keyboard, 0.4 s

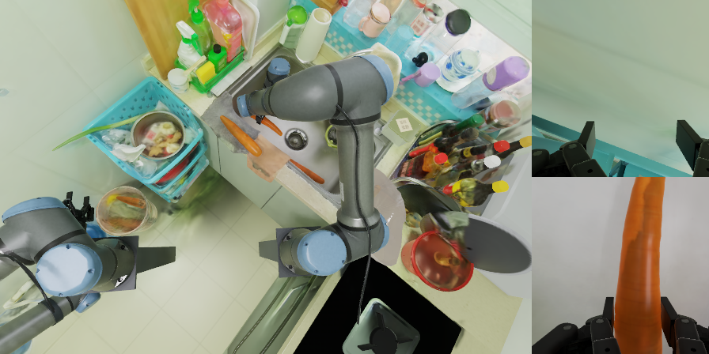R 133 1092 570, -10 98 -19, -44 -21 -87, 40. L -601 1124 194, -12 11 99, -36 -93 6, 71. Camera 1748, 14 96 25, 99 -14 0

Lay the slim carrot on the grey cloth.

R> x40 L> x1
